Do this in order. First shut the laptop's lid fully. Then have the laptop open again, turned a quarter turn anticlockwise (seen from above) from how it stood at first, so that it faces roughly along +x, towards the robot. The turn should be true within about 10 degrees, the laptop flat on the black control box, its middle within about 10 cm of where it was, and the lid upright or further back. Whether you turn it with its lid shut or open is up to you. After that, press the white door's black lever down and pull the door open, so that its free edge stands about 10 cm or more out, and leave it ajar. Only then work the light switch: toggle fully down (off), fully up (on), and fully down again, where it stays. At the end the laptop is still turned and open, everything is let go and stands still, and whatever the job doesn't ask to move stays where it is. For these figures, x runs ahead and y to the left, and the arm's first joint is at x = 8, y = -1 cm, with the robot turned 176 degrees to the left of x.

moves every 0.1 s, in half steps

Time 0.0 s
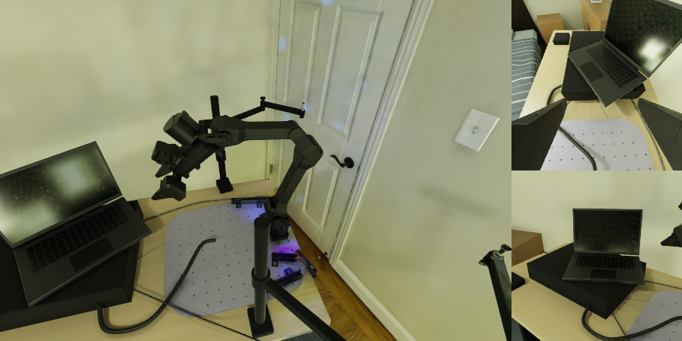C539 R429620379422560484481500598087

R489498502
R464494508496502505500
R429488520494504512500
R395486534493506517500
R371486553493508522500
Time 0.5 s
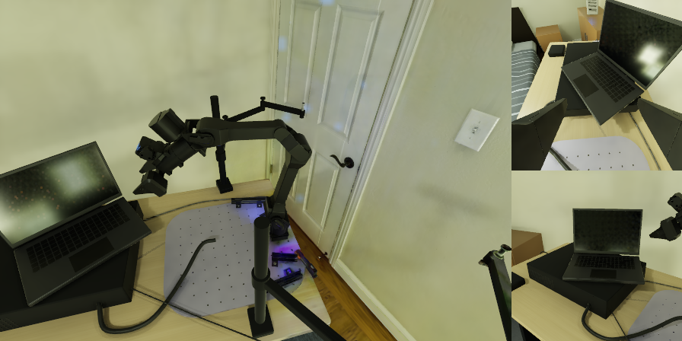C539 R413618384417553485484503599086

R360490572493508525500
R358496590495508528500
R367504606498508528500
R383512615501506526500
R404516615501506523500
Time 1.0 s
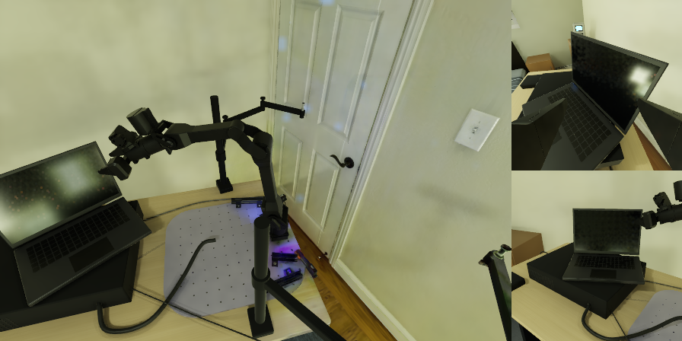C539 R380620409406533490490503599086

R426518604502506520500
R450518583503504515500
R472510551504502509500
R489504520
hold
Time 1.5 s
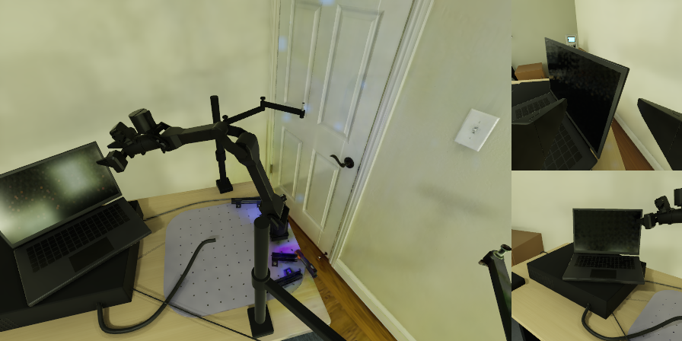C539 R371624424403524493493500600086

hold
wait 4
R487502499
R476504497
R472504498
R470504499
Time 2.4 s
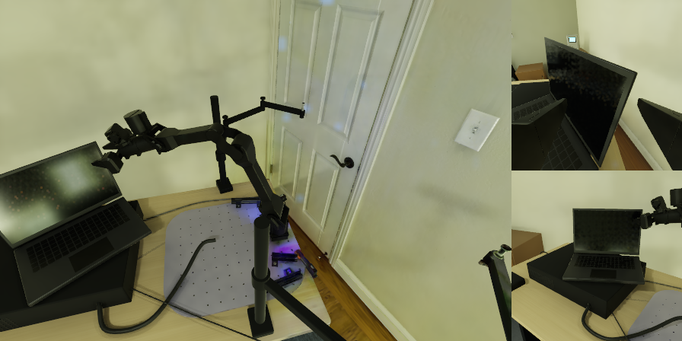C539 R367624423403524492492500600086

R476504497
R476504500
R473506499
R470504499
R472506498
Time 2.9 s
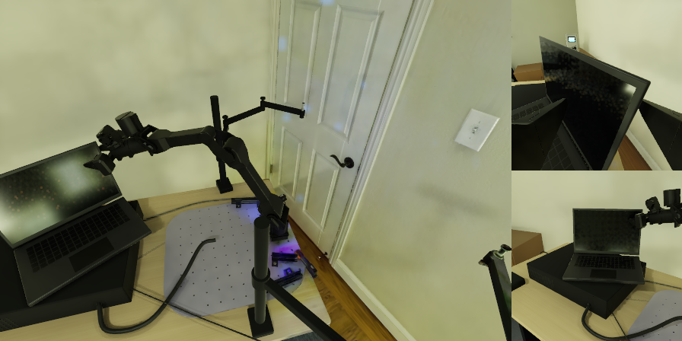C539 R360626423403524493492500600086

R477504499
R494500492
R509494482499498498500
R517492476
R519490478501498497500
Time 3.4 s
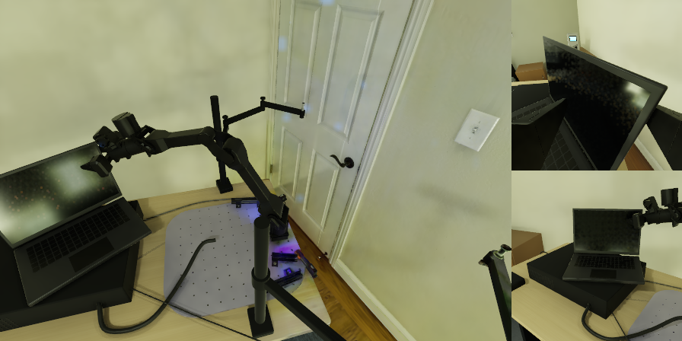C539 R360625420404525492492500600086

R517494476499498496500
R517492476499498496500
R518492473499496496500
R516492474
R516490474498498497500
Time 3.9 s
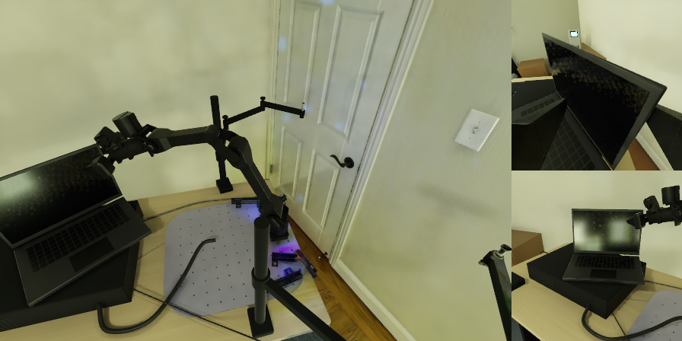C539 R365624416405530492492501600087

R518488473495498496500
R521488471492498496500
R521488471491498497500
R521488471491498497500
R517488476492496496500
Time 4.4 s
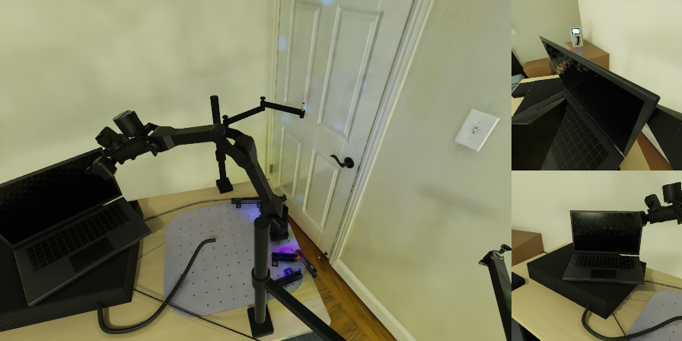C539 R370623410406533489492508599087

R517490476489498495500
R520488472484500494500
R521490471481502494500
R519490475481502494500
R520492476481502494500
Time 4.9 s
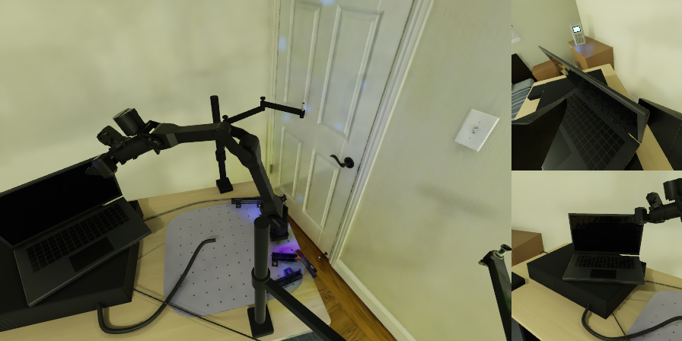C539 R374621406408537487494522597087

R521496474480502492500
R521496474480502492500
R517494479484502494500
R517498476484502494500
R519502475483504493500
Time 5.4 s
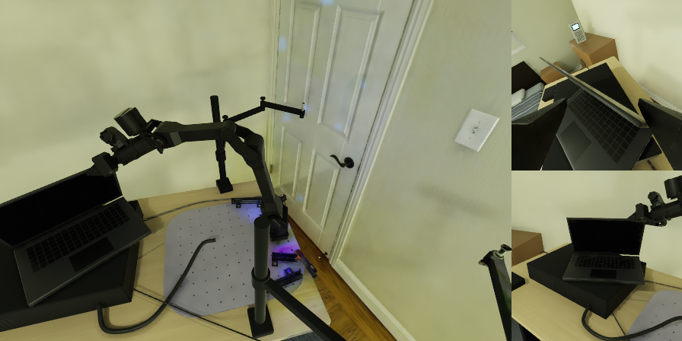C539 R379621401410540484500536593087

R521504474482504491500
R519502478483502493500
R519504478483502493500
R519508475483504493500
R519510475482504491500
